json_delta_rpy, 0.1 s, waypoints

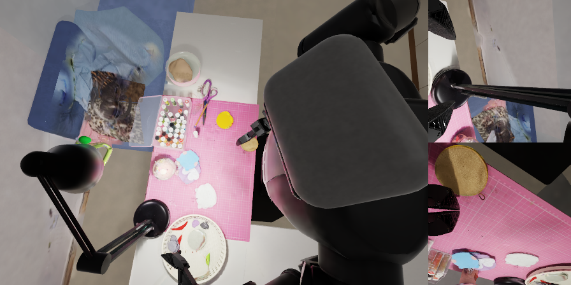R 133 -108 29, 56 39 -73, 60 42 68, 0. L 380 331 238, 78 -23 -58, -28 -96 0, 92. Camera 225 61 882, 2 -19 -98, -100 -8 0

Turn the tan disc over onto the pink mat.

{"right": {"position": {"x": -5.7, "y": -0.6, "z": 1.1}, "rotation": {"roll": 0.1, "pitch": 0.6, "yaw": -0.4}}}
